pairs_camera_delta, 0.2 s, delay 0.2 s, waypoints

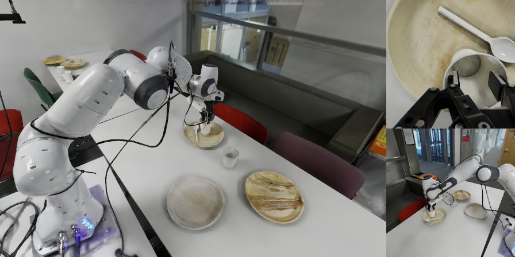R 74 -41 1127, -2 78 62, -55 -53 65, 44. Camera 765, 3 -78 -63

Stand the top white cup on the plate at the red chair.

position x=+0 y=+7 z=+4 rotation rx=-1.0 ry=-1.8 rz=+3.0 grip=+1
